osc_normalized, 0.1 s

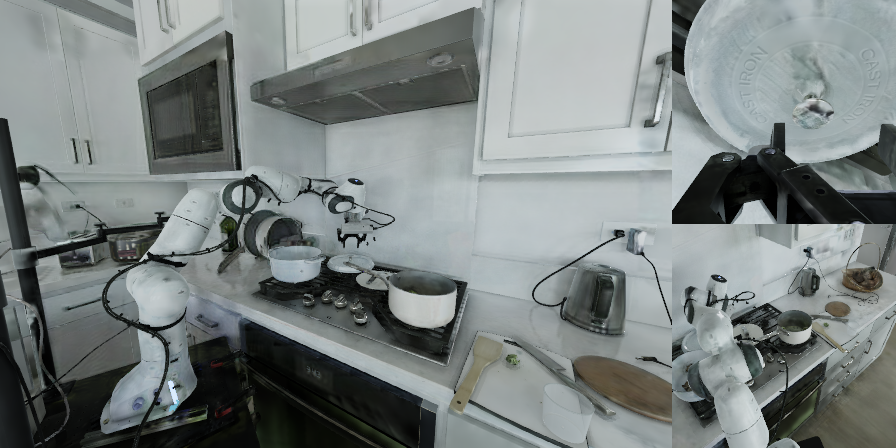R 766 132 153, 20 36 -91, -86 51 1, 62. Camera 61 -819 459, 54 83 -16, 84 -55 -1

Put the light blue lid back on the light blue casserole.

[0.000, 0.002, -0.002, 0.003, -0.005, 0.003, -0.43]
